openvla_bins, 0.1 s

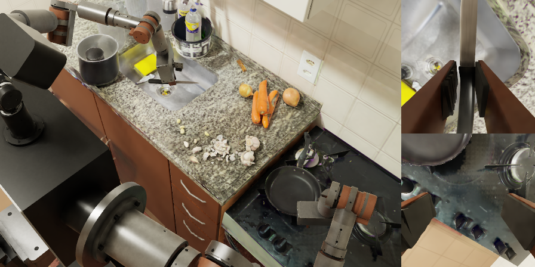R 347 255 1161, 19 42 89, 98 -2 -20, 72. L -107 -202 1535, 18 59 79, 4 80 -60, 17. Camera 1285, 0 -60 -80

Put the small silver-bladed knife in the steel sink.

128 128 128 128 128 128 254 128 119 131 129 129 126 38
